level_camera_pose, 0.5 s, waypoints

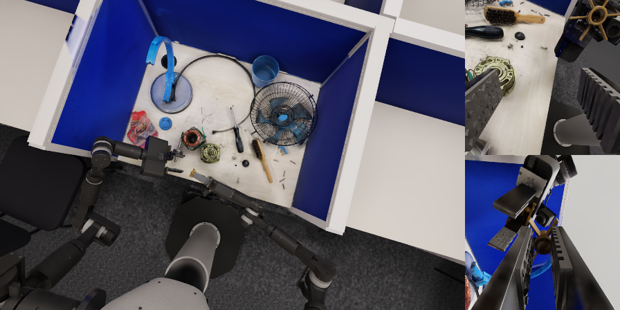R -133 1033 16, -82 -35 44, 31 -94 -17, 13. L -199 1053 62, 81 54 -20, -4 -28 -96, 55. Camera 1228, 0 100 9, 100 0 0
R467758254418465544531406483013 L450763266581554480496472404055

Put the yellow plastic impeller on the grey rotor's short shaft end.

R467758253417466545530406484000 L443776273556583500558461428055
